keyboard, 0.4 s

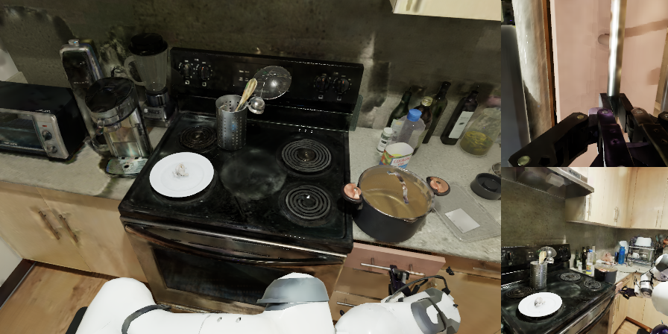R 468 956 523, 17 31 94, -6 95 -30, 13. Camera 877, 0 69 73, 100 -1 0

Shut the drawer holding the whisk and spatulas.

> d4 f1 w20 x13
